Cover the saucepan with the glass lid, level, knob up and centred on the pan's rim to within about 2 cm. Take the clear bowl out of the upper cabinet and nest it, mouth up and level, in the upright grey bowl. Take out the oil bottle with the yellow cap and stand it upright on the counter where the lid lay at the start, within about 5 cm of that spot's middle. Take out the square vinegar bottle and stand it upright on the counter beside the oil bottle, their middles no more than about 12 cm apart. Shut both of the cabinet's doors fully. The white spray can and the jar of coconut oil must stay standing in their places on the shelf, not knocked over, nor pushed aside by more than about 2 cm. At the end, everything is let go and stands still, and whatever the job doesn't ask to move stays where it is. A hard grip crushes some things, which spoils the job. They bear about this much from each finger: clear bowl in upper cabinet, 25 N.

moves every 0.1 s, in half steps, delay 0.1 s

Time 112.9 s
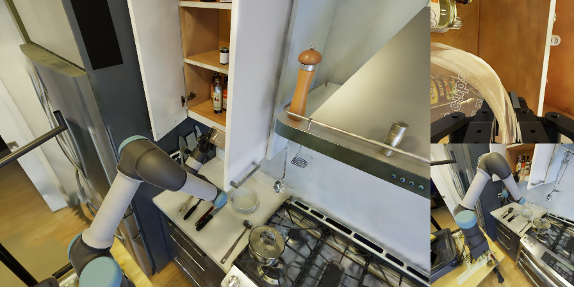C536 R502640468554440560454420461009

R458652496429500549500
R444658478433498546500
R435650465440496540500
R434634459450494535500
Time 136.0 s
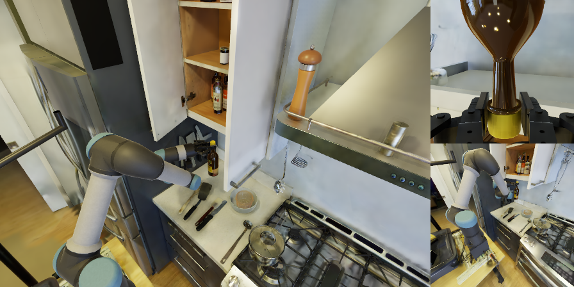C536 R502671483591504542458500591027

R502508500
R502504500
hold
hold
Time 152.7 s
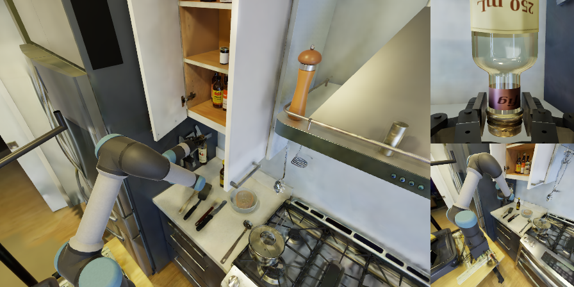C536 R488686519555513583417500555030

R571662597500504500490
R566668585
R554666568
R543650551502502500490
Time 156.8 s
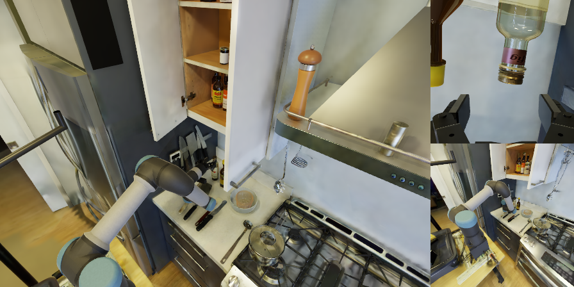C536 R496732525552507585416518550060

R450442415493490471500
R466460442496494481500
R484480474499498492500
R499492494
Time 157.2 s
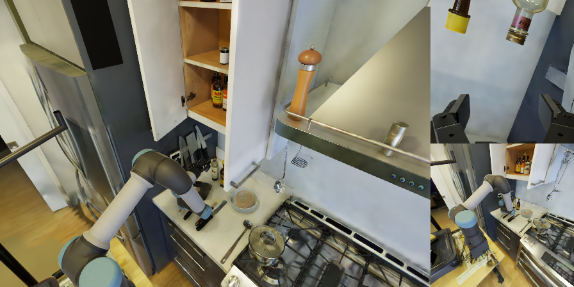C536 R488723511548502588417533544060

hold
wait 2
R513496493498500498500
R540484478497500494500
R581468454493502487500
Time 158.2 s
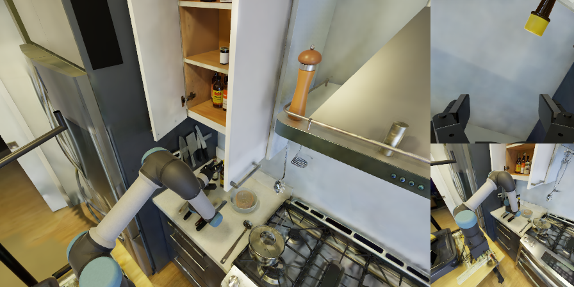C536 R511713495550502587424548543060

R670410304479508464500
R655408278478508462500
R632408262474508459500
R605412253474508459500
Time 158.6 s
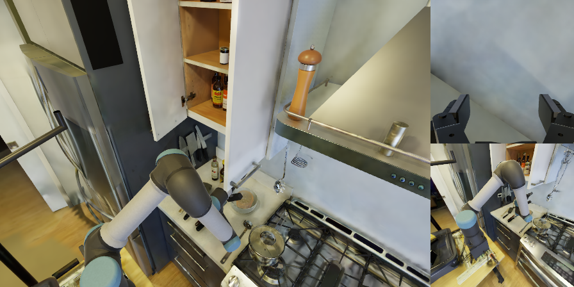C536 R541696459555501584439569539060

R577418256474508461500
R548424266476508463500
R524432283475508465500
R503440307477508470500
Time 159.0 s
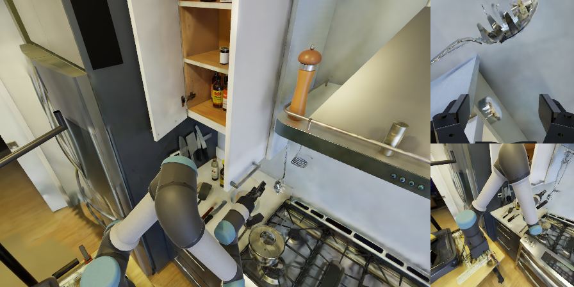C536 R555682415559500581460587529060

R490450336479508474500
R483460370482506478500
R481472406488504483500
R485484444493502489500
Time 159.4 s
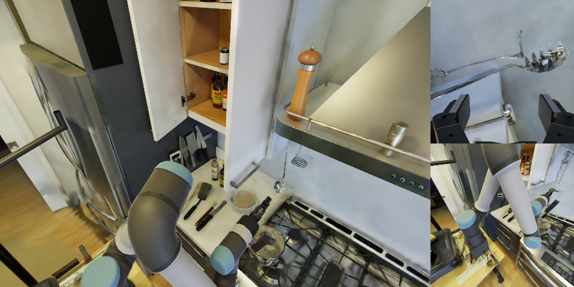C536 R553673386562500578477595518060

R492494477
R498500496
hold
hold
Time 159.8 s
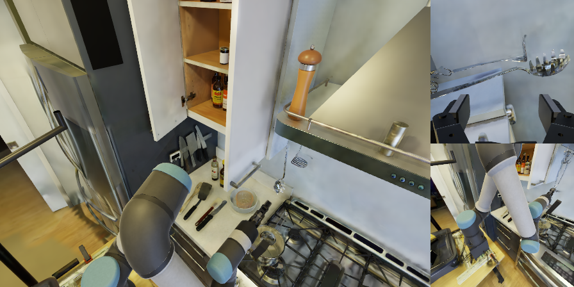C536 R552671381563500578480597516060

hold
R496486504498498500500
R485448509494494495500
R464394519491490489500
R441352528488486483500
R418330538486484479500
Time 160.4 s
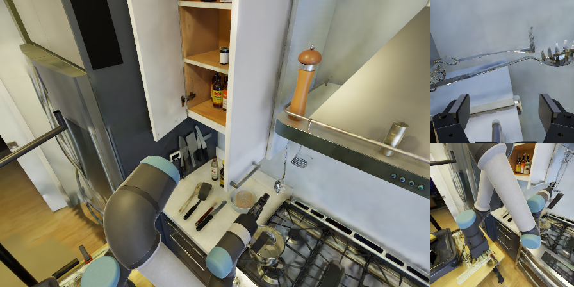C536 R547656384559500581485598511060

R401328542484484476500
R393346542486486479500
R402378536490488483500
R431424525493490489500
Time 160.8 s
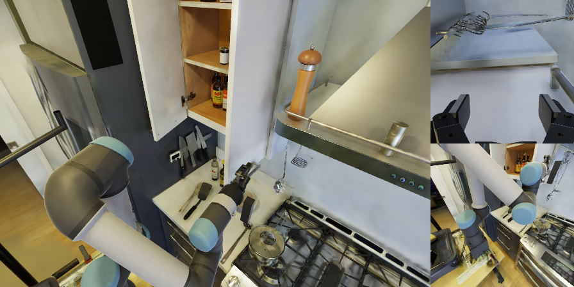C536 R531630391552500585496600502060

R469466513496496496500
R492494503
hold
hold
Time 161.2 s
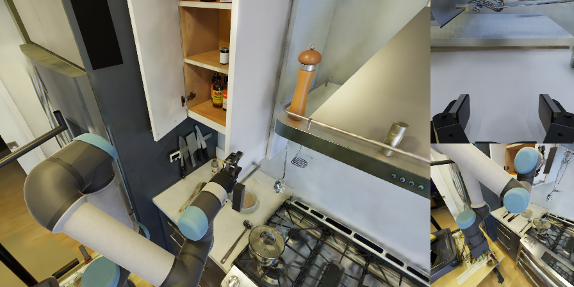C536 R525623393550500587500600500060

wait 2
R493500509
R484500519
R479500526
R479500526
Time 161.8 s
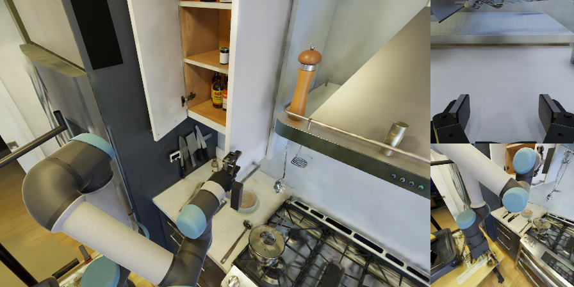C536 R523623395550500587500600500060

R479500528
R477500528
R477500528
R477500526
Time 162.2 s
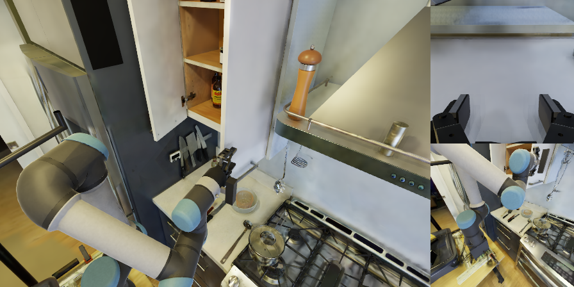C536 R520623400550500587500600500060

R484500519
R492500521
R499500526
R501500534
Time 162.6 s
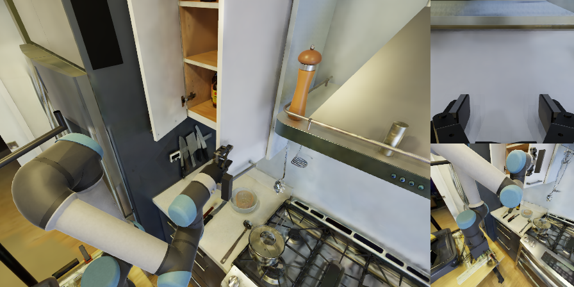C536 R517623403550500587500600500060

R503500534500502500500
R503500534
R503500534
R503500534
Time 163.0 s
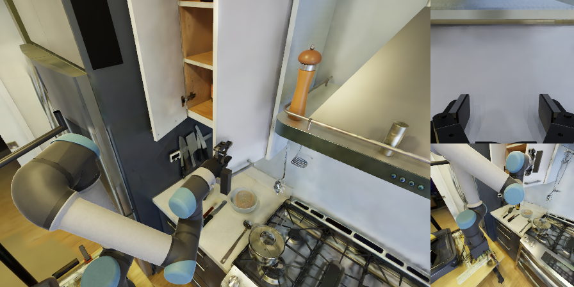C536 R517623410551500586500600500060

R503500534
R502500522
R504500522502502500500
R508500525
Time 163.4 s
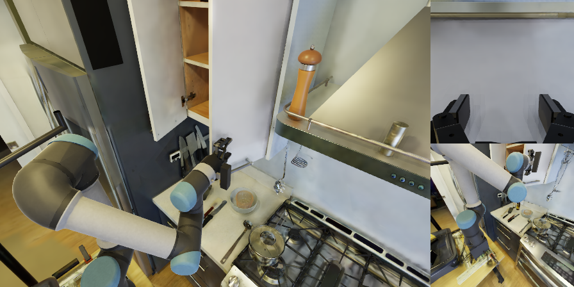C536 R517623415551500586500600500060

R509500535
R509498533500502500500
R509498535
R511500533
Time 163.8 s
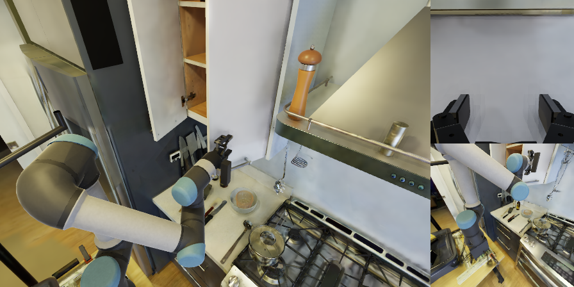C536 R518623420552500585500600500060

R511502535
R509500533500502500500
R508500525
R508500525
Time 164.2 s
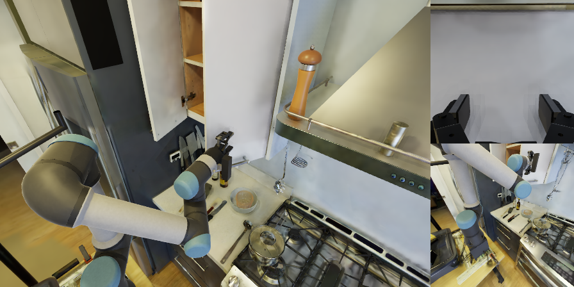C536 R519623426553500585500600500060

R509500529
R509500535
R509500535500502500500
R509500533
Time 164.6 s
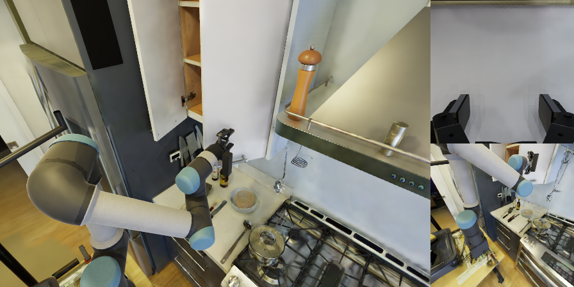C536 R521623431553500585500600500060

R509500535
R509500535500502500500
R509502535
R508502525
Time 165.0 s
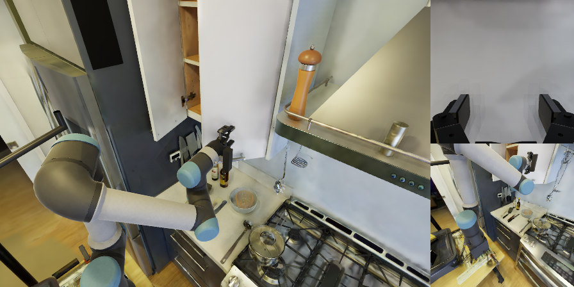C536 R522623437555500584500600500060

R508502525
R509500529
R511500535500502500500
R511502535
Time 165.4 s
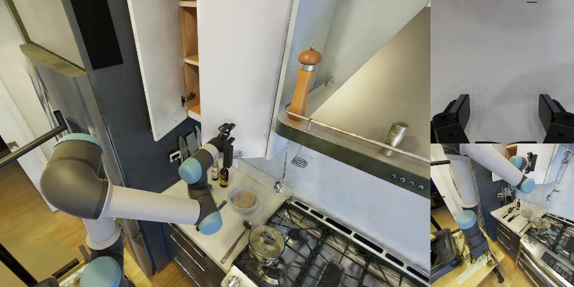C536 R523623442555500583500600500060

R509502535
R509502535500502500500
R509500535
R509502535
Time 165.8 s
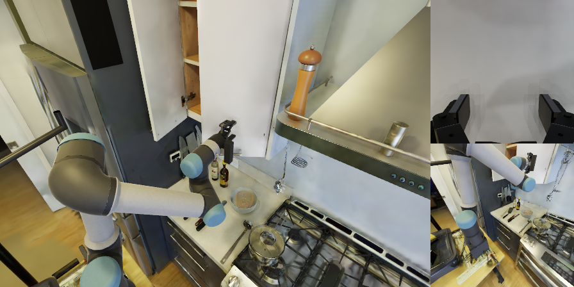C536 R524623447556500583500600500060

R507502527
R507502527
R509502529500502500500
R509502535
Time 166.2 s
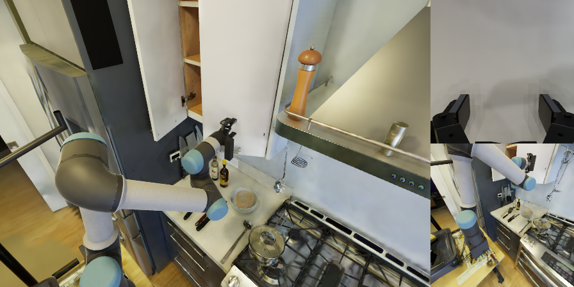C536 R525623452557499582500600500060

R509502535
R509502535500502502500
R508502537
R508502537
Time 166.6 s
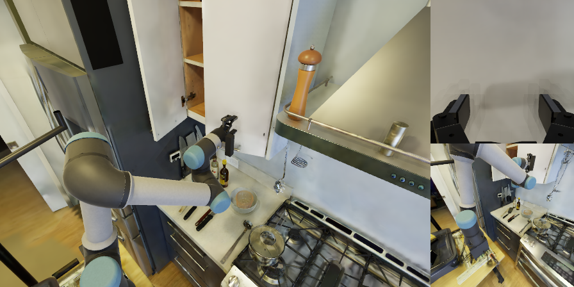C536 R526623457558500582500600500060

R509502535
R507502527500502500500
R508504525
R506504525
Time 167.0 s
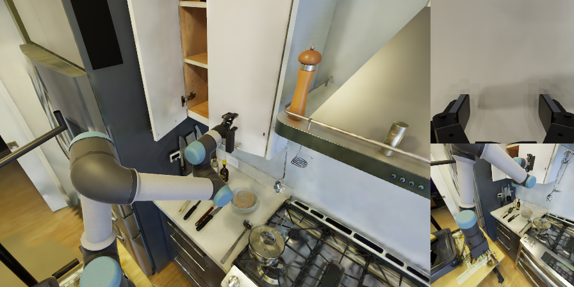C536 R527623463559500581500600500060

R507502529
R505502527
R506502523
R506504521
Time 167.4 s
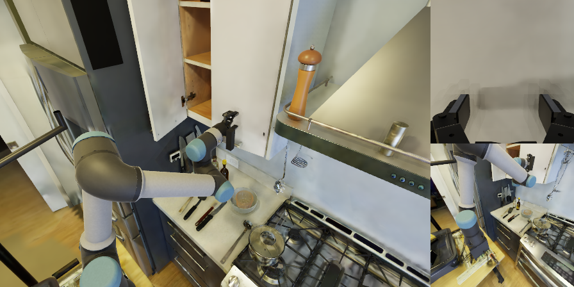C536 R528623467559500581500600500060

R506502519498502500500
R504502519
R504502517
R504504517
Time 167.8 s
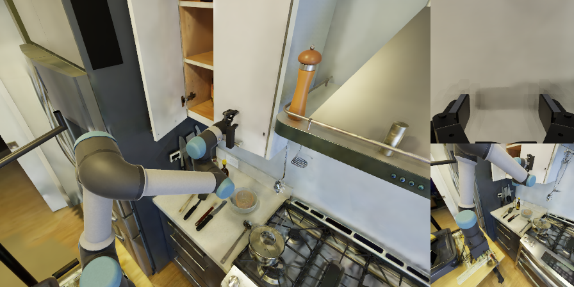C536 R529622469560500580500600500060

R505504515
R503504514
R503504512
R503504512
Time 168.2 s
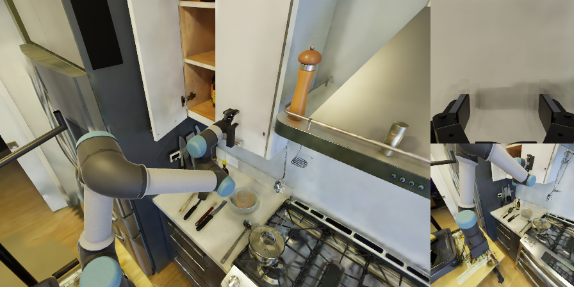C536 R529623471560500580500600500060

R503502510
R503502510
R503502510
R503504510
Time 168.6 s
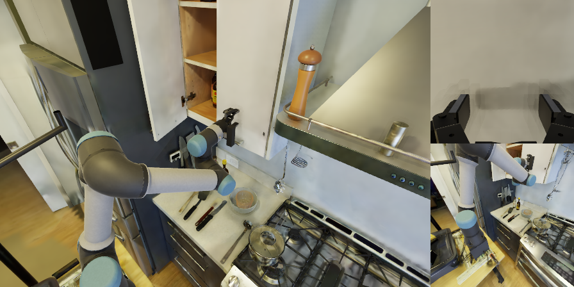C536 R529622472560500580500600500060

R503504510
R503504508
R503504508
R503504508500502500500
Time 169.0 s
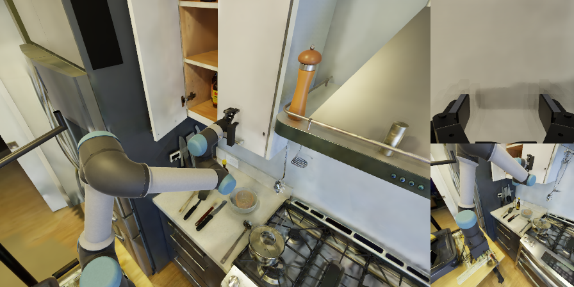C536 R530623473560500580500600500060

R503504510
R503502510
R503502510
R501502508
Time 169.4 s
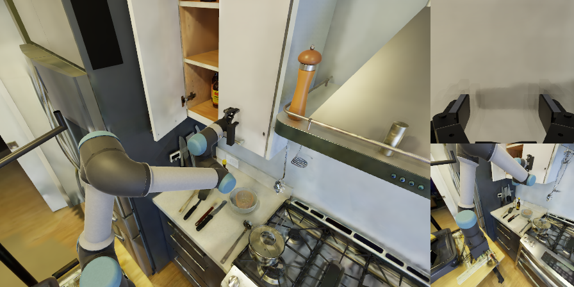C536 R530623474560500580500600500060

R501504506
R502504504
R502504504
R502502504
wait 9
R487502507
R454500522
R402498538
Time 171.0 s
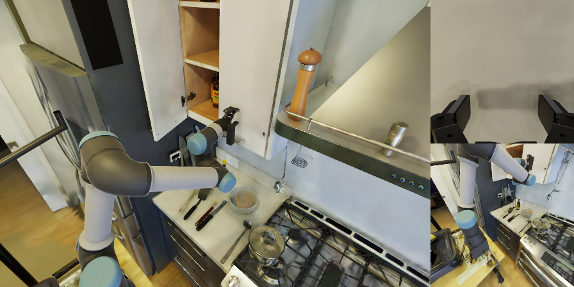C536 R529623476561500580500600500060

R348494549
R302490547
R268488533
R246490511
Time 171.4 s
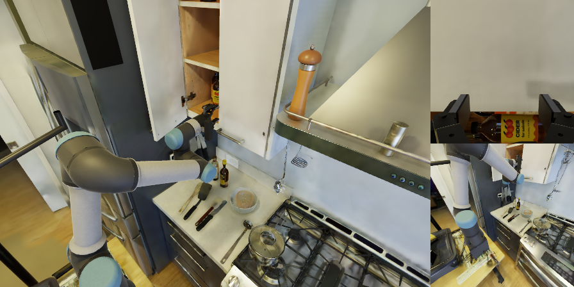C536 R501622484560500580500600499060

R234492484502502500500
R237494454
R250496425
R275500403
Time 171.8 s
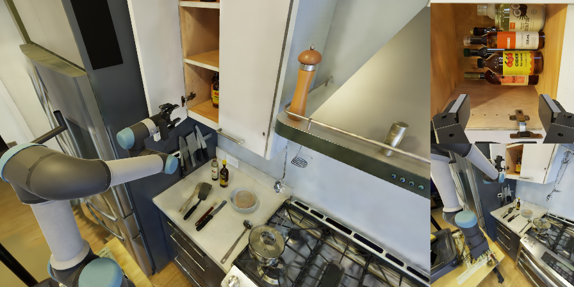C536 R454622481561500579500600500060

R306504390
R340504388
R378504395
R414504415
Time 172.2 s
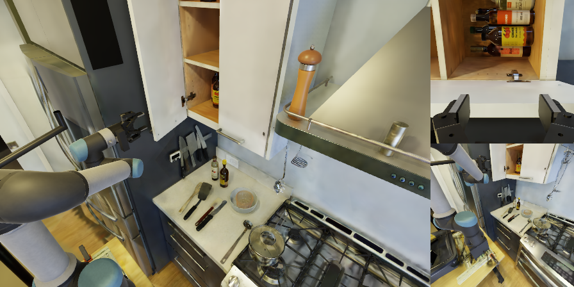C536 R419622462561500579500600500060

R451504443
R479500472
R495498491
hold
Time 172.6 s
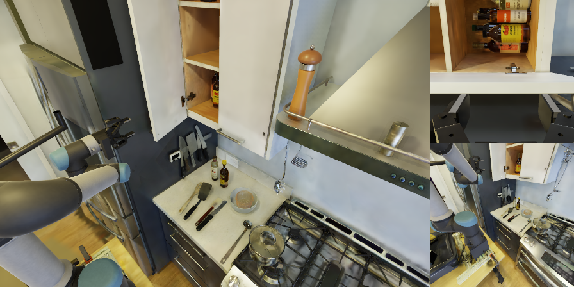C536 R410623453561500579500600500060

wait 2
R504496520500502500500
R512490580
R527488649500506500500
R541496693
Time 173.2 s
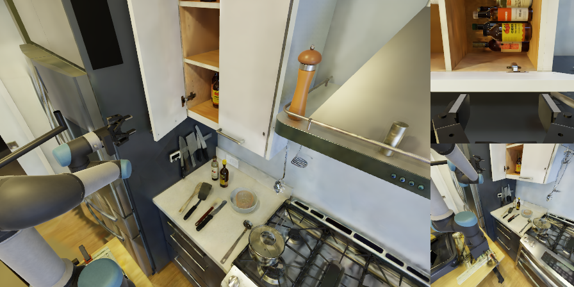C536 R412622461562500579500600500060

R548508686500506500500
R539514635
R522510564
R506506517
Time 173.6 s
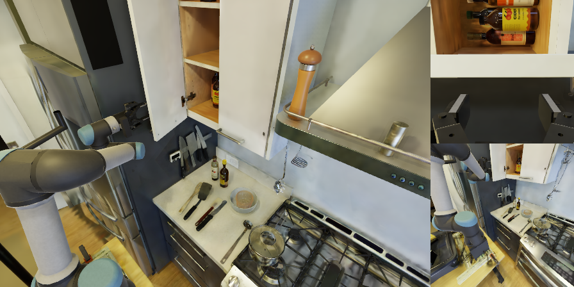C536 R418623490564500577500600500060

hold
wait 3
R514502497
R525502494
R533500491
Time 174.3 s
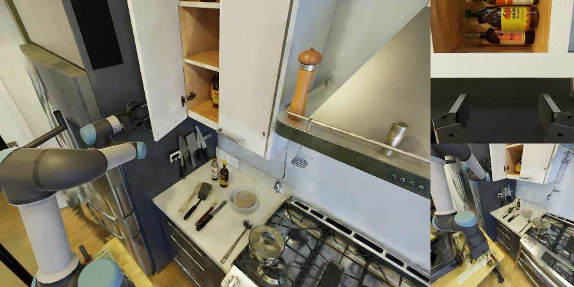C536 R420623491564500577500600500060

R533498491
R533496489
R533496489
R533496487
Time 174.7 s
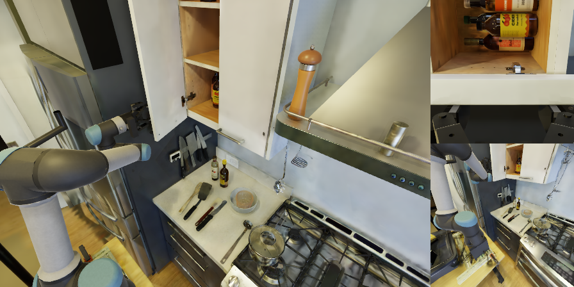C536 R426623490564500577500600500060

R533496489
R521496492
R520496500
R523496506
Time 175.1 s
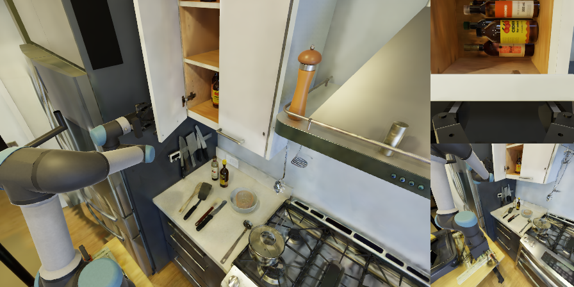C536 R430623489564500577500600500060

R531496509
R531498511
R531500513
R533500515500498500500
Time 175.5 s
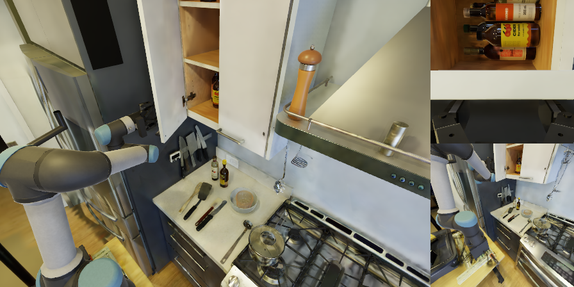C536 R435623490564500577500600500060

R533500515
R533500513
R531500515
R530500519
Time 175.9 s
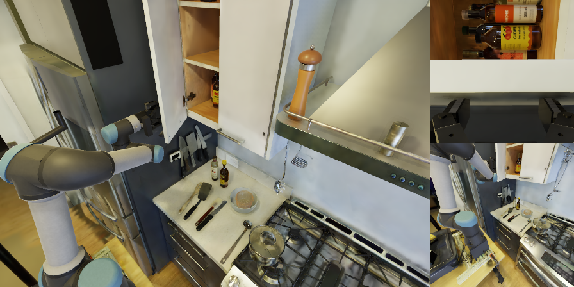C536 R441623493563500577500600500060

R528500521500498500500
R530500521
R530500519
R530500519
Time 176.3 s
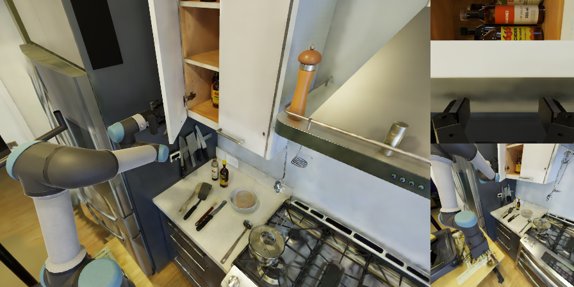C536 R446623496563500578500600500060

R528500519500498500500
R528500521
R521500514
R521500514
